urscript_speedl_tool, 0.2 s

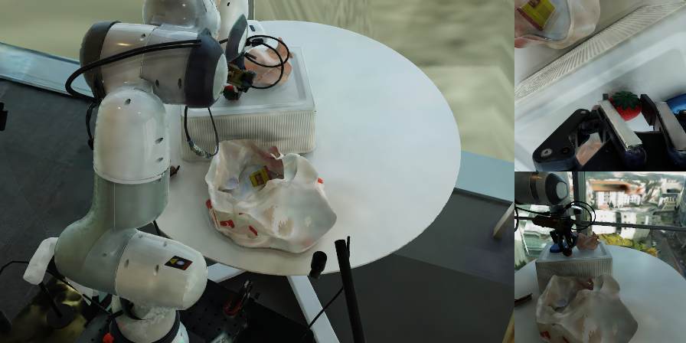R -63 1014 1102, -1 99 11, -91 -5 41, 40. Camera 1200, 1 77 63, 100 -1 0

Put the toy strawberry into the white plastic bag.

speedl(in_tool([0.008, -0.008, -0.111, 0.00, 0.00, 0.00]), a=5)
rq_move(254)
